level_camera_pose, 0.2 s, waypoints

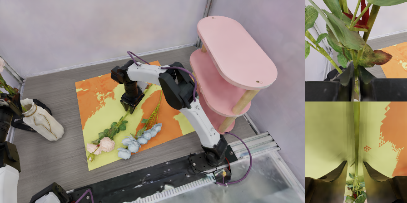R -120 722 451, 0 100 -2, 85 -1 -53, 28. L -461 437 332, -17 -6 98, 97 18 18, 2. Camera 736, 0 82 57, 100 0 0
R470680363500600498585499447028 L385609333483494598597518518002

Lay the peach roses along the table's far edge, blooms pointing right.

R470681363501600498585498447028 L386612333486491599597519516000
